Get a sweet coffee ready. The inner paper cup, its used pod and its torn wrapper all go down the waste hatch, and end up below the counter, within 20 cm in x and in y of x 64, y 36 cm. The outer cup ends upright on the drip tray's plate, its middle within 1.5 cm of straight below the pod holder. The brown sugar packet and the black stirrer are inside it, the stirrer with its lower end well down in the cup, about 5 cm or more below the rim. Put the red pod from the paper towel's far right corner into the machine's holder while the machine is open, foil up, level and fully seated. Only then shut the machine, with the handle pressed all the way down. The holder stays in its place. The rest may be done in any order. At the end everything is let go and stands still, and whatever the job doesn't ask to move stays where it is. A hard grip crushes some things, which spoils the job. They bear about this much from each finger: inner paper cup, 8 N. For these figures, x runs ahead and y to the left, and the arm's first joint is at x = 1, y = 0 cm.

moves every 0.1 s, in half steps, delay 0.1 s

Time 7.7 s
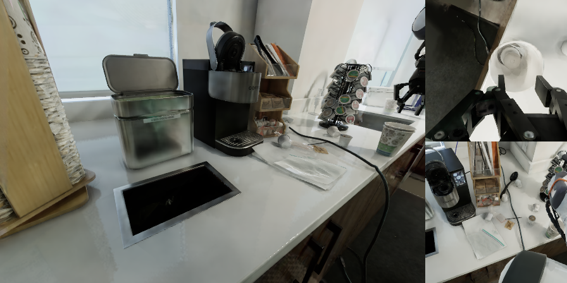C525 R683537403500600500419500558043e645435295

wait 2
R496522499
R496544499
R496546499
R496558501
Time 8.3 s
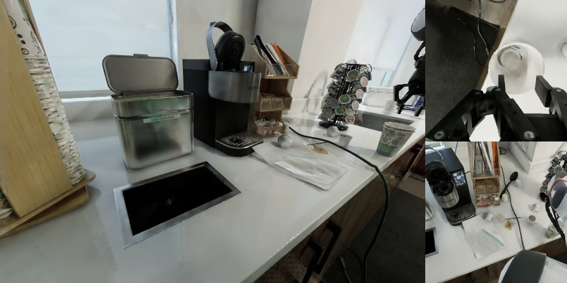C525 R683539402499600498419500559043e645435296

R497558506
R497558506506498499500
R499546506506498499500
R499540504506496499500
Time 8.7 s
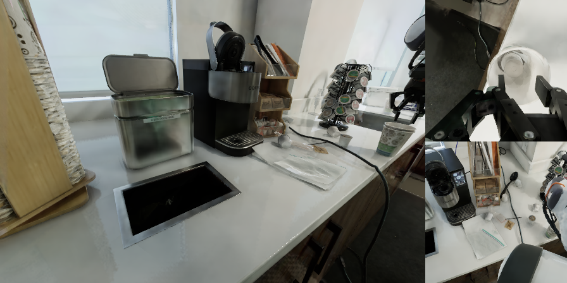C525 R682546402499600497420501560043e644437299

R499534504506496499500
R499532504506496499500
R499532504506496499500
R499532504506494499500
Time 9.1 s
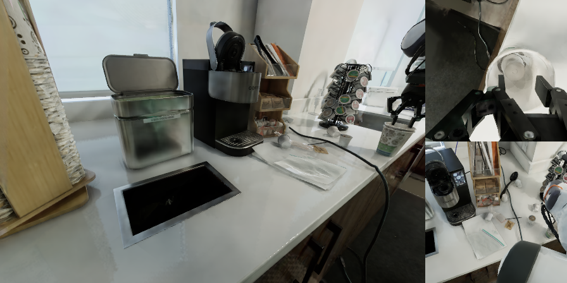C525 R682549402499600497420501560043e644437300

R499532504506494499500
R501530504506494499500
R502524502506494499500
R502518502506496499500
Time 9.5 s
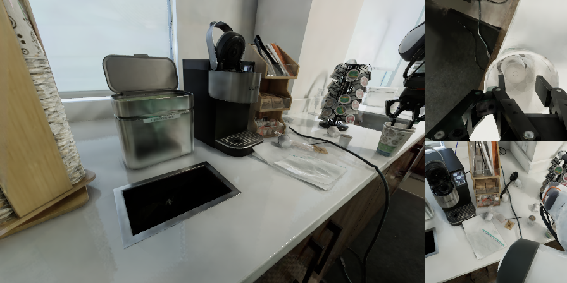C525 R682552402500600497420501560043e644438301

R502514502506496499500
R502512502506496499500
R502512502506496499500
R500512502506496499500
